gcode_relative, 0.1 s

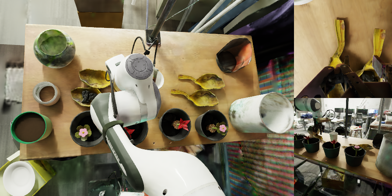R 594 174 97, 2 9 -100, -97 25 1, 42. Camera 444 211 842, 16 -21 -97, -2 -98 21

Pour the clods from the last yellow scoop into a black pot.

G91 G1 X-7.4 Y4.6 Z5.7 A-1.1 B0.2 C0.2 S41.6
